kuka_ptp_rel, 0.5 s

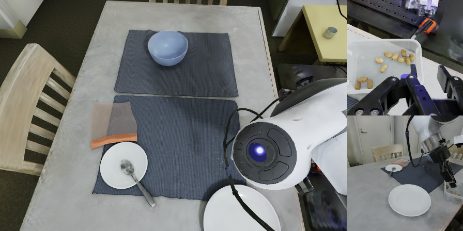R joints 17 11 9 -139 2 113 2, 274 156 107, -57 -21 -80, -38 93 3, 35. Camera 560 297 595, 4 -46 -89, -100 -7 0

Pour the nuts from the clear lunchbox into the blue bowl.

PTP_REL {A1 0.76, A2 3.90, A3 0.12, A4 2.28, A5 -1.58, A6 -1.63, A7 -0.34}
